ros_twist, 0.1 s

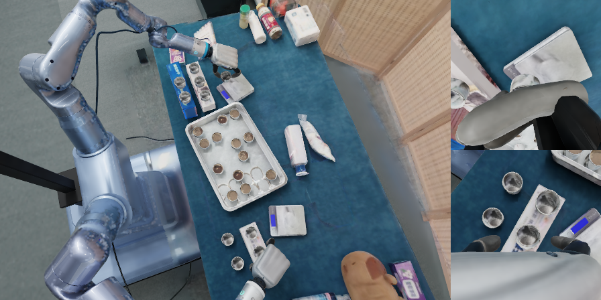R 380 -341 103, -17 29 -94, 82 57 2, 70, tips -14 87 125, -25 147 142, -31 77 83, -45 60 77, -63 68 61. L 475 328 81, -11 -32 -94, 95 -32 0, 39, tips 13 93 120, 28 129 139, 32 74 89, 50 64 80, 65 80 68. Camera 286 -269 1062, 9 29 -95, 95 -30 0

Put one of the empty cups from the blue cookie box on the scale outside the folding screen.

right_twist: {linear: {x: 0.007, y: 0.005, z: -0.029}, angular: {x: -0.05, y: 0.02, z: 0.00}}
right_gripper: {position: 0.069}
right_thumb: {thumb_x: 0.000, thumb_y: 0.000, thumb_z: 0.000}
right_index: {index_x: 0.000, index_y: 0.000, index_z: 0.000}
right_middle: {middle_x: 0.000, middle_y: 0.000, middle_z: 0.000}
right_ring: {ring_x: 0.000, ring_y: 0.000, ring_z: 0.000}
right_little: {little_x: 0.000, little_y: 0.000, little_z: 0.000}
left_twist: {linear: {x: 0.076, y: -0.026, z: -0.058}, angular: {x: 0.08, y: 0.05, z: 0.12}}
left_gripper: {position: 0.022}
left_thumb: {thumb_x: 0.000, thumb_y: 0.000, thumb_z: 0.000}
left_index: {index_x: 0.000, index_y: 0.000, index_z: 0.000}
left_middle: {middle_x: 0.000, middle_y: 0.000, middle_z: 0.000}
left_ring: {ring_x: 0.000, ring_y: 0.000, ring_z: 0.000}
left_little: {little_x: 0.000, little_y: 0.000, little_z: 0.000}
